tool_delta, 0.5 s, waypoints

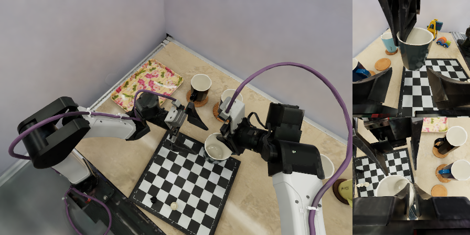R 131 550 193, -62 61 49, 61 -2 79, 11. L 71 596 196, 90 0 -44, -44 0 -90, 88. Camera 762, -1 91 42, 100 1 0

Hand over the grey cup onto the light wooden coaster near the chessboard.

R504510491489501507489 L529512443520493499501
